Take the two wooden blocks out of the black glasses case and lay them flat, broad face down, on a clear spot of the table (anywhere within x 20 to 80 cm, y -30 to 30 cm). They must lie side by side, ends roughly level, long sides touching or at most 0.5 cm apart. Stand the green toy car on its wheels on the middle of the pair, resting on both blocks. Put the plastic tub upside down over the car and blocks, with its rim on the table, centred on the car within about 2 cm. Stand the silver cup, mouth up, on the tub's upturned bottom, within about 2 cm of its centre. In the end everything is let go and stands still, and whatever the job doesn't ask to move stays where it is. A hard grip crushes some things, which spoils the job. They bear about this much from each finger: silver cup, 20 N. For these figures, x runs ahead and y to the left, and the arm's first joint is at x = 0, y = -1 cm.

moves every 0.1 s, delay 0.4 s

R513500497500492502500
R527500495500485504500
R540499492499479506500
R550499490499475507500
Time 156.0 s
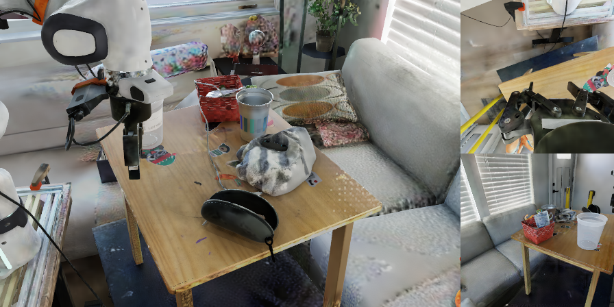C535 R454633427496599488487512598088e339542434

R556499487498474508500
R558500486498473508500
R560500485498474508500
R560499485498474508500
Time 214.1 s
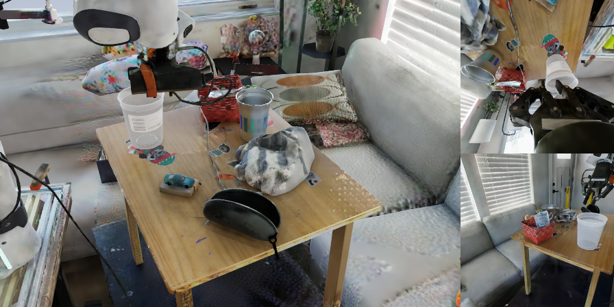C535 R462616480493586550402503481035e353541414

R501501511493500499500
R502501509494500499500
R502501508494501499500
R502501509494501499500
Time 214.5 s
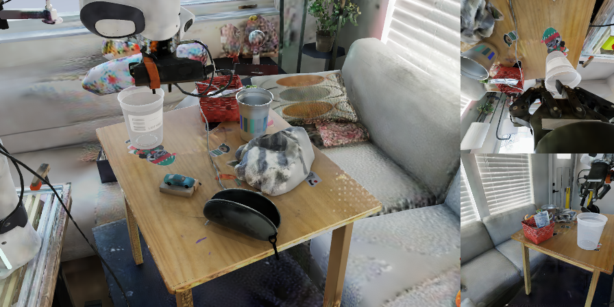C535 R461616486490588547403502477035e355540416

R502501509494501499500
R503501506495501499500
R504501503495501499500
R505501501495502499500
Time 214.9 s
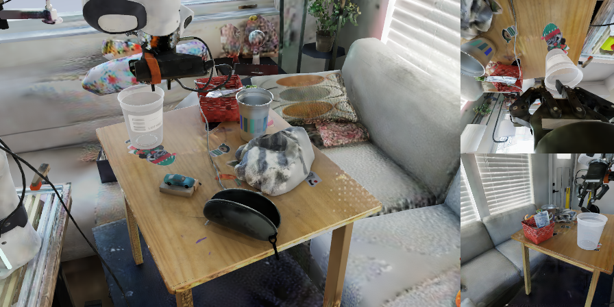C535 R460616489490589545403501475035e356540417

R505501500495502499500
R504501500496502499500
R504500500496502499500
R503500500496502499500
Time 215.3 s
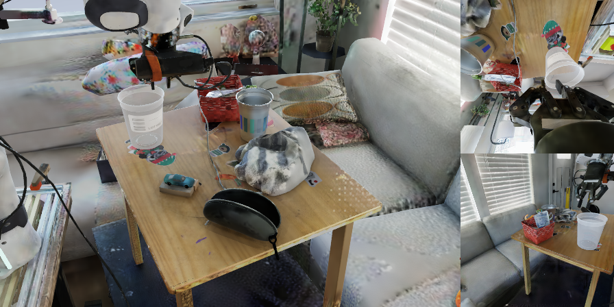C535 R460616491489589544403501474035e357540418

R502500501497501499500
hold
hold
hold
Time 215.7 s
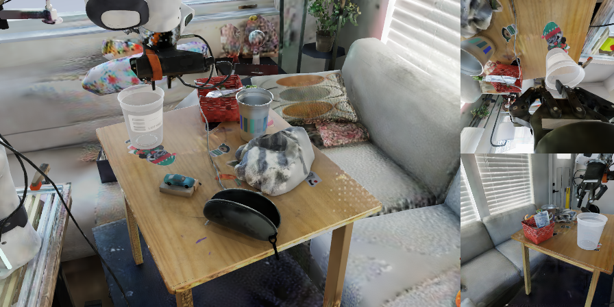C535 R460616491489590542403500475035e358540418

hold
hold
hold
R500512505
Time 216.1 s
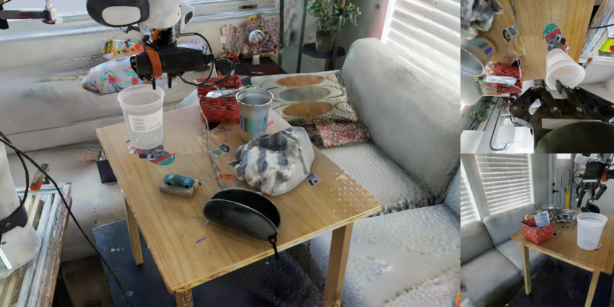C535 R460616491490591540403500475035e358540419

R499524510
R497530512
R495532514
R494527513
R494521512
R494513509503500501500
R494506507504500501500
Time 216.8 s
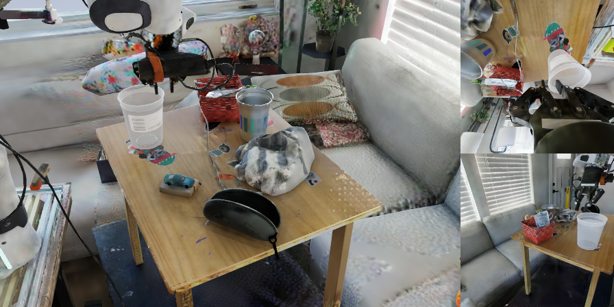C535 R461621492491592539403501476035e359539420

R495502506504500500500
R495501505504500500500
R495501505504500500465
R494501505504500501465
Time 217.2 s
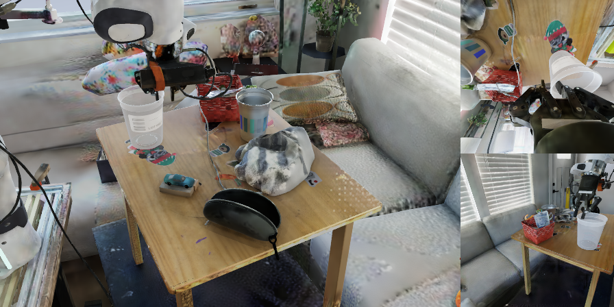C535 R461628494491592537403500476035e361539421

R495500504503499500468
R496499502503499500477
R497499500502499499487
R498499499501499499493
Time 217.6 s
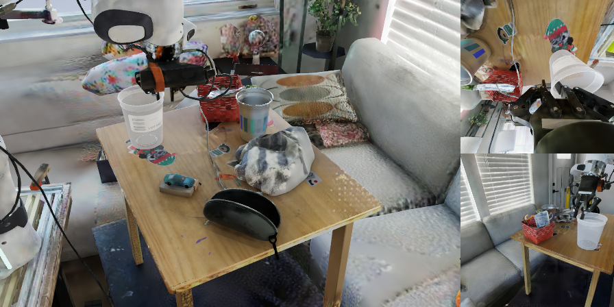C535 R461628495491592538403500477027e361539421

R499499498500500500493
R500499498500500500493
hold
hold
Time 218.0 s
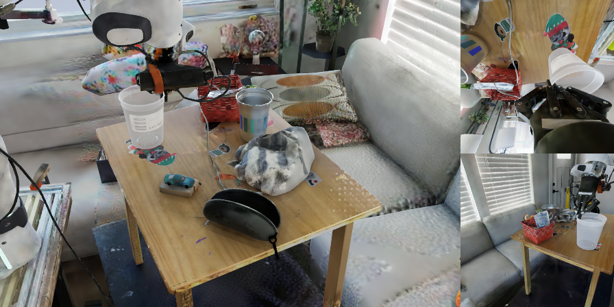C535 R460628496490591540403500476007e361539421

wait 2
R500489500496500501493
R499478501493500503493
R499475503486500502493
R500476503480501500493
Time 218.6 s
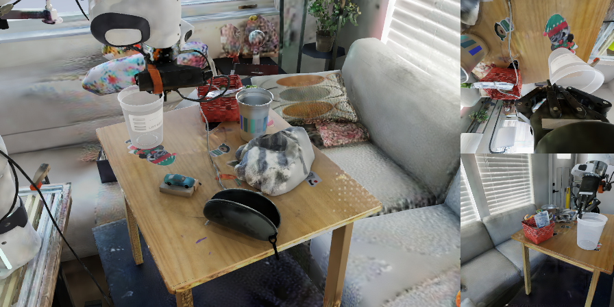C535 R460628496491591541403501476007e360539421

R501483504475502497493
R502489506472502496493
R504495506470503495493
R506497506469503495493
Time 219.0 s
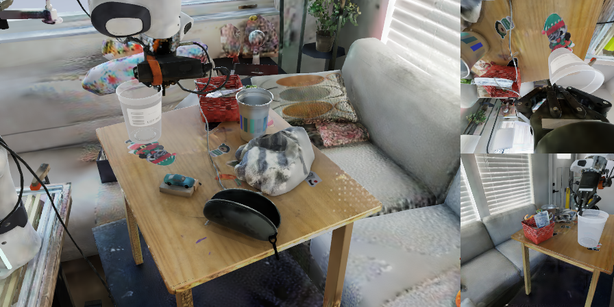C535 R459623497490592537403499475006e360539421

R507499506469503494493
R508500506469503494493
R509502506469504493493
R509504507469504493493
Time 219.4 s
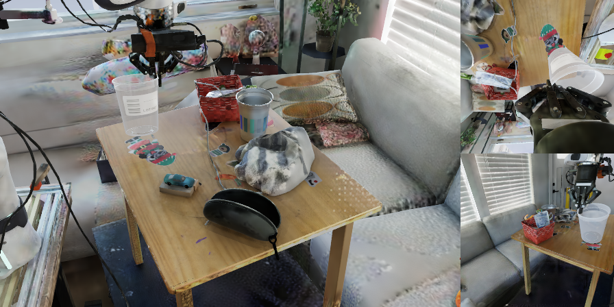C535 R456619499495599514403498474006e360538426

R509506508470504492493
R509508510470504492493
R509509511470503491493
R509510511471503491493
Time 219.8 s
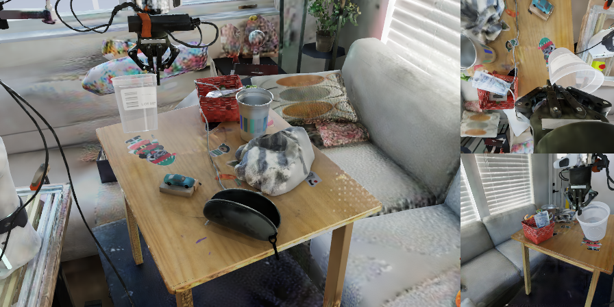C535 R455620501501599486403497475006e365537434

R509512512471503491493
R509513512471503490493
R509516512470503489493
R509519512470503489493
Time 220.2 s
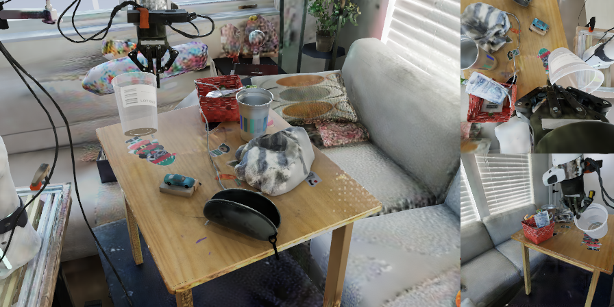C535 R455624503507591460403496476006e372538443

R508522513470502489493
R509523513471502488493
R509515512479502490493
R509513512484502491493
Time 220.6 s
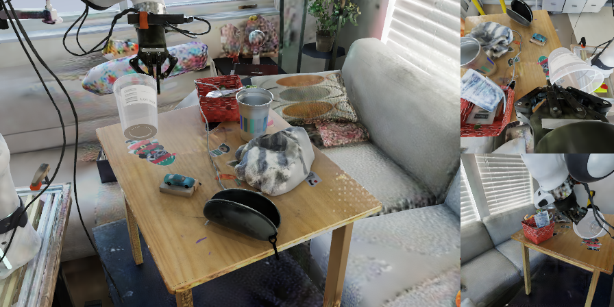C535 R454629504512577437403495477006e381541455

R509509510489502492493
R509506508491502492493
R507502507493501492493
R507502506494501493493
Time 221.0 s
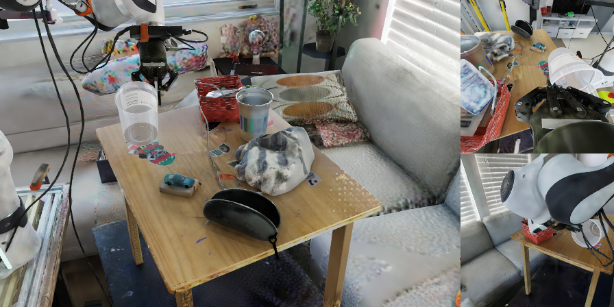C535 R454638506515559420403495477006e389547468

R506502506496500493493
R506502506496500493493
R506503506497500493493
R506504506497500493493
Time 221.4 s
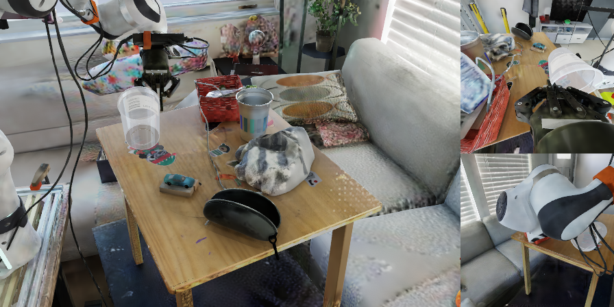C535 R455642506515554417402495479006e393551473

R506505506497500493493
R507503506498500493493
R507501506498500493493
R507499507498500493493
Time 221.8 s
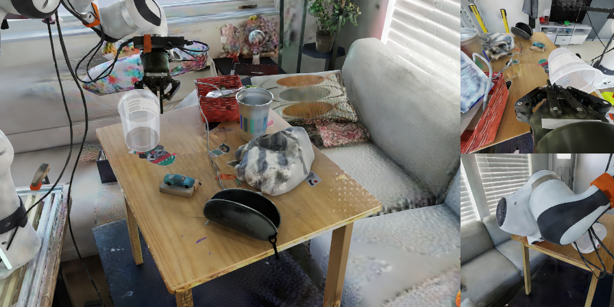C535 R455644506515552416402494479006e394552474

R507499507498500493493
R507499507498500493493
R507499507498500493493
R506500506498499495493
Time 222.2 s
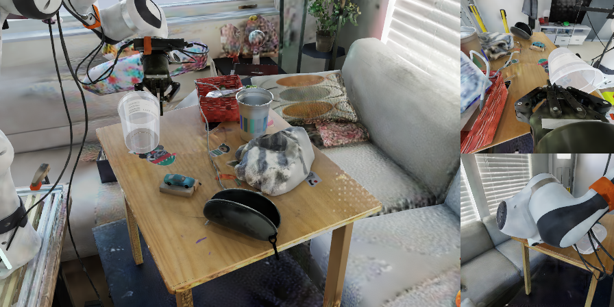C535 R455645506515552416402494480006e394552474

R504500504499500497493
R502499502
R502499500
R501499499
hold
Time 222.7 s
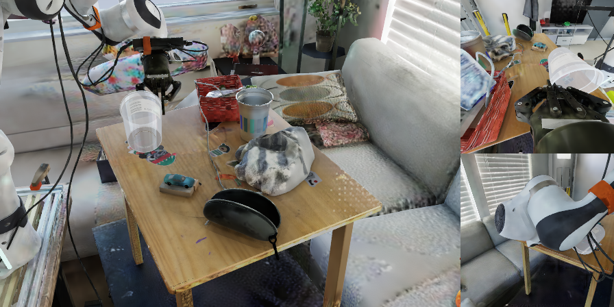C535 R456645508518550415402499479006e394553475

hold
hold
hold
hold
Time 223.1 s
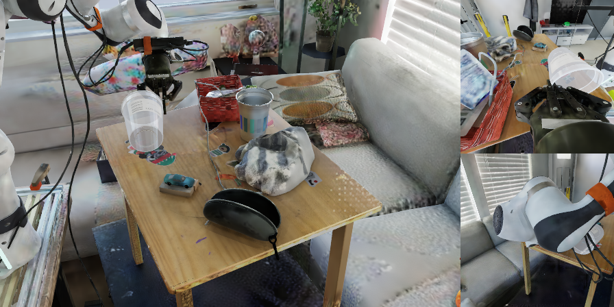C535 R457645508518550415402500480006e395554476

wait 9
R500500499
R500500500
R500500500500500500521
R500500500500500500521
R500500500500500500520
R500500500500500500512
hold
hold
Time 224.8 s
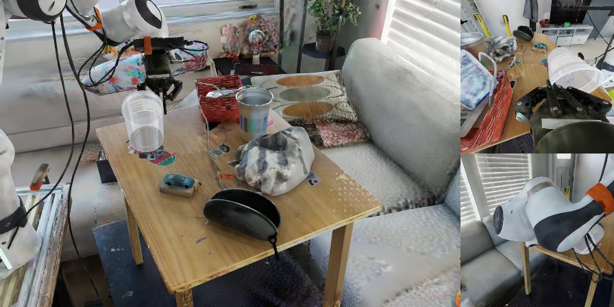C535 R457645508518550415402500480012e395554476

hold
hold
hold
hold
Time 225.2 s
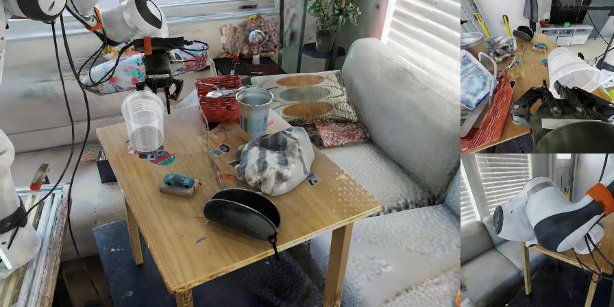C535 R457645508518549415402500480028e395554476

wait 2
R497493510
R494486519
R494472524504500501540
R494462525508500503540
R496454517516500505540
R498447508521500506540
R498454496524500506539
R498464487526500506530
R496480477526499505522
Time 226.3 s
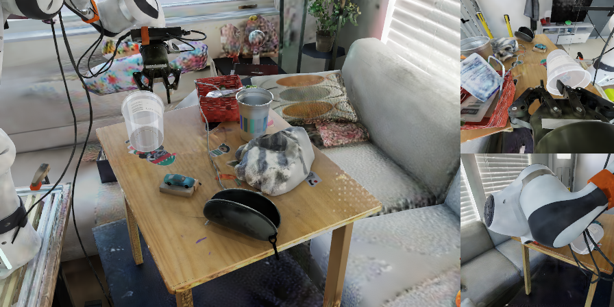C535 R455638514518553417402500478044e393552475

R494493471526499505513
R492502465526499505500
R490505461526499505500
R489506458526499504500
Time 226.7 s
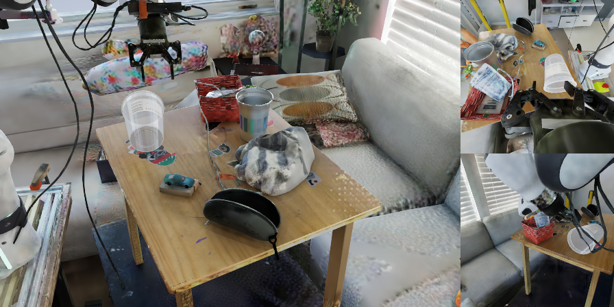C535 R454624514514571431402499479079e386545464

R489506458527499504500
R489506460527499503500
R489506462526499503500
R491507465525499503500
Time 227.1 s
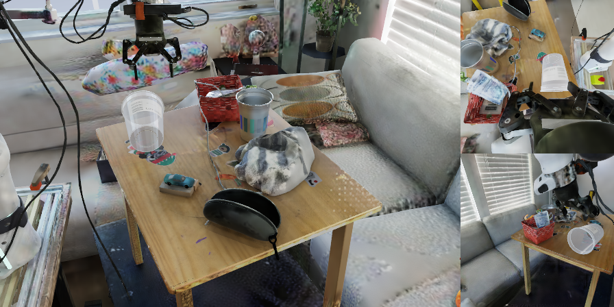C535 R453623505509587451402498479088e375539447

R492508468524499503500
R495511470523499502500
R498513472522499502500
R500512476519499501500
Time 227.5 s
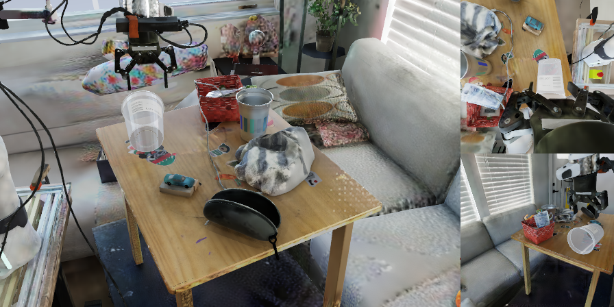C535 R451624494503597475402498478088e362538431

R502512481516500501500
R503510486513500500500
R504509490510500500500
R506507492508500500500
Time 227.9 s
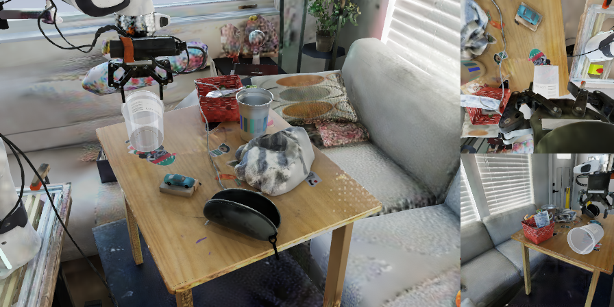C535 R449627484499600498403498477088e353540419

R507506493507500499500
R507505493506500499500
R507505492506500499500
R507505492506501499500
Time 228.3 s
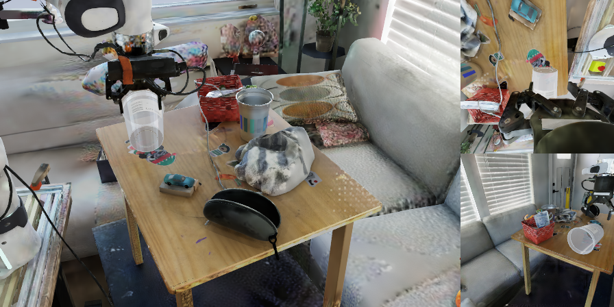C535 R448630479496599511403499477088e349542414

R507503494504501499500
R507501496
R506499498
R507498499
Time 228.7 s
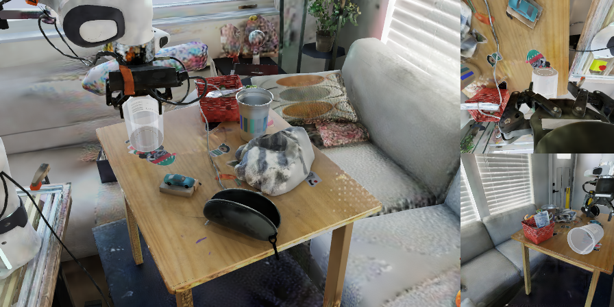C535 R449632478495598517403499476088e348543412

R507499499
R507499498
R506499498
R504500498
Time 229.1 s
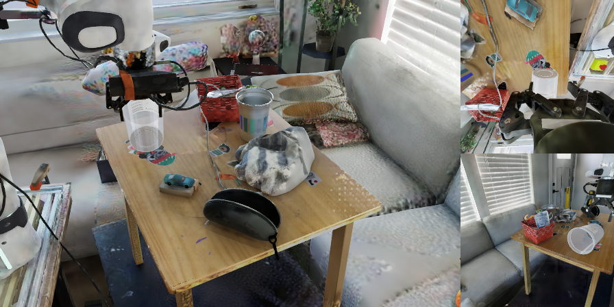C535 R449633477494598519403499476088e348543411

R502500500
hold
hold
hold
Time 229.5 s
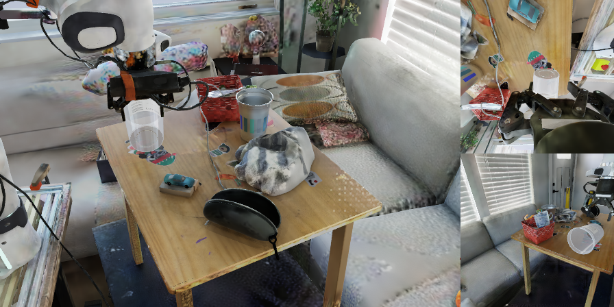C535 R450632476496598520403500477088e348543411

hold
hold
hold
hold
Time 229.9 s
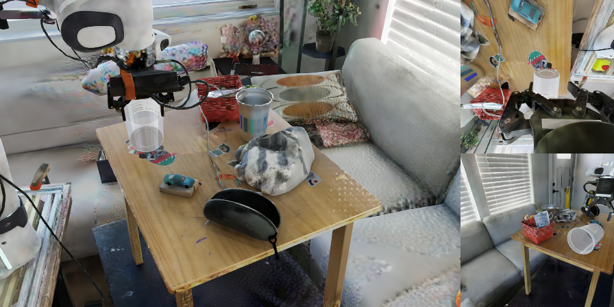C535 R450632476496598520403501477088e347543412

hold
hold
hold
R500508502
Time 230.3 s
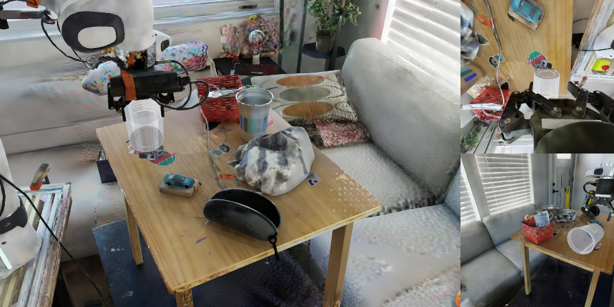C535 R450632476496598520403501477088e348543412

R500517503
R499525504500501500500
R498529505
R498526504
R498521504
R498517504
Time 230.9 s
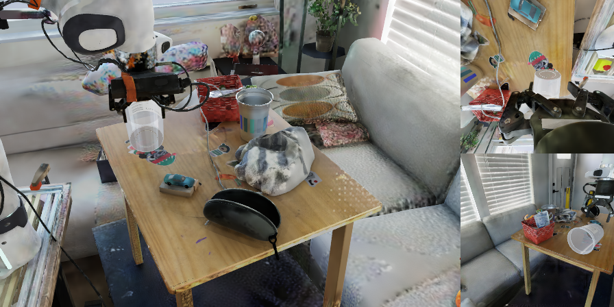C535 R450634477496598520403501477088e348543413

R498515504
R498510504
R497506504
R498503503
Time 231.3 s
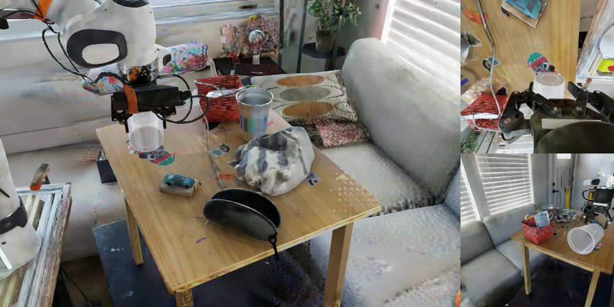C535 R450642478496598519402501478088e350542414

R498501503
R498501503
R497501503
R497501503501499500472
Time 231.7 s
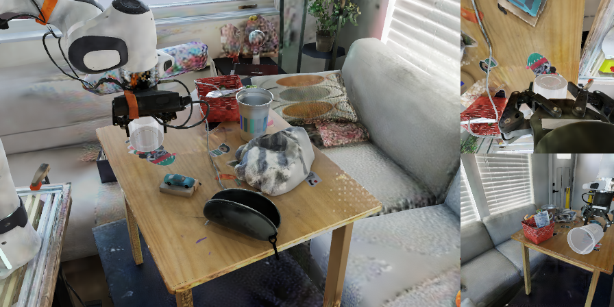C535 R450645478496598519402501479088e352541415

R498500503501500500472
R498500502501500500475
R499499501500500500476
R499499500500500500476
R499499499500500500476
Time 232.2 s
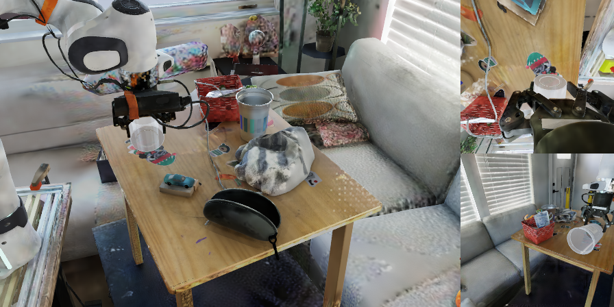C535 R450645479496598519402501478084e352541415

hold
hold
hold
hold
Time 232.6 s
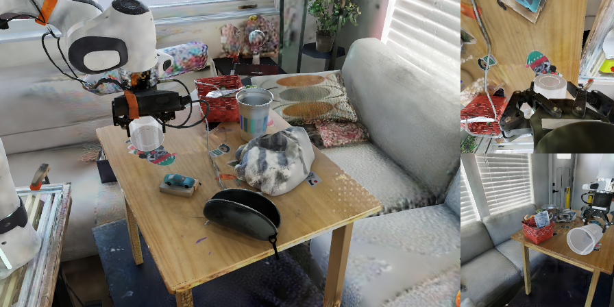C535 R450645479496598520403501478083e352541415

R499489499
R500478499
R500469498497500500490
R500462498494500499490
R501460497488500497490
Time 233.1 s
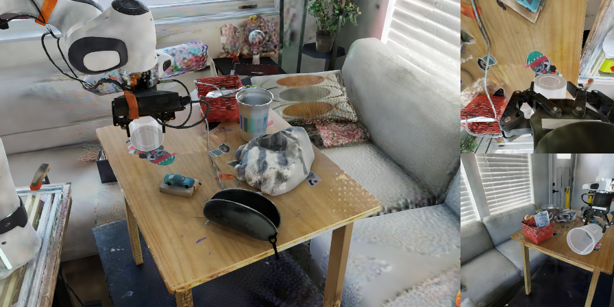C535 R450645479496598520403501478083e352541415

R502461496482500495490
R503463494477500493490
R505465492473500492490
R507466490471501492490
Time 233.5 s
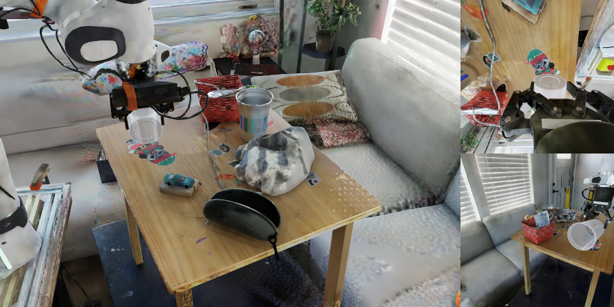C535 R450638479497598520403502477083e349542413

R509467488470501492490
R511469488470502492490
R514472488470502492490
R515474488471502492490
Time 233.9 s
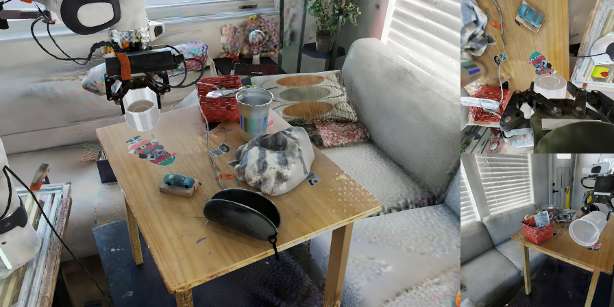C535 R449628479504600502404504473083e347542415

R515476489472501492490
R516476489473501492490
R516476489473501492490
R516476488472502491490
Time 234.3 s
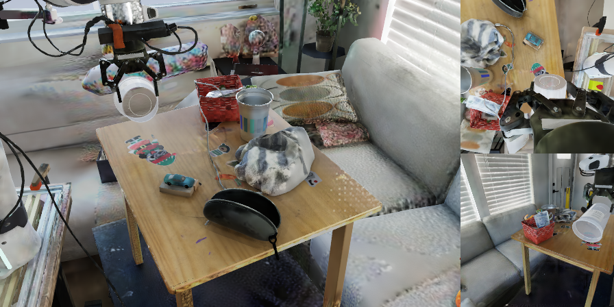C535 R449619476512596476405505470083e347541419

R516476488472502491490
R516477488472502491490
R516479488473501491490
R517481488475501491490
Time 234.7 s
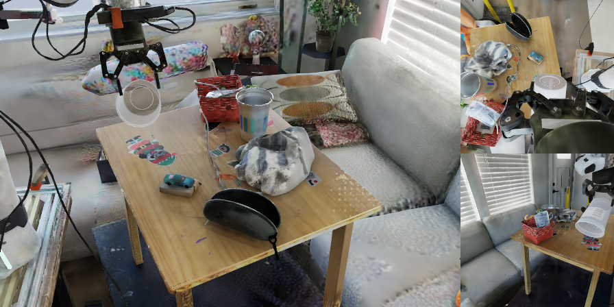C535 R451614473521586454406505467083e350540425

R517483488477501492490
R520485483476501491490
R523486478474501490490
R527492471474501490490
